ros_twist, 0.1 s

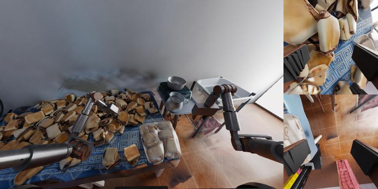R 590 -457 213, 4 0 -100, -3 -100 0, 72. L 681 226 151, 15 -45 -88, -34 -86 38, 72. Base. Camera 150 -1 814, 77 -1 -63, -1 -100 0

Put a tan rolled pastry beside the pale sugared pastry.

right_twist: {linear: {x: 0.000, y: 0.000, z: 0.000}, angular: {x: 0.00, y: 0.00, z: 0.00}}
right_gripper: {position: 0.072}
left_twist: {linear: {x: 0.032, y: -0.007, z: -0.036}, angular: {x: -0.01, y: -0.04, z: 0.07}}
left_gripper: {position: 0.072}
cmd_vel: {linear: {x: 0.000, y: 0.000}, angular: {z: 0.00}}
